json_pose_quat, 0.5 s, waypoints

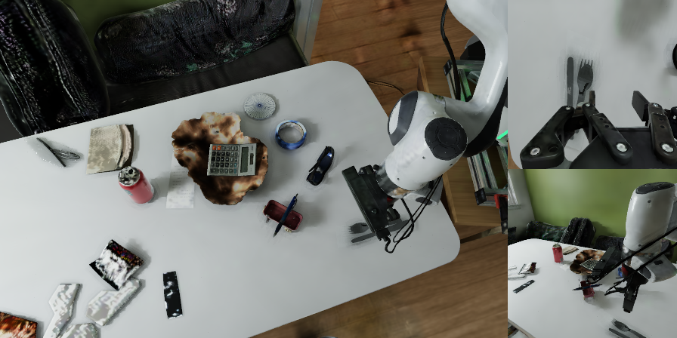R 416 303 91, 9 -3 -100, 42 -91 7, 54. Camera 674 623 881, 3 -46 -89, -100 -7 0
{"arm": {"position": [0.416, 0.303, 0.091], "rotation": [0.026, 0.976, 0.214, 0.040], "gripper": 0.054}}

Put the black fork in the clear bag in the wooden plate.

{"arm": {"position": [0.376, 0.336, 0.076], "rotation": [-0.002, 0.988, 0.151, -0.001], "gripper": 0.053}}
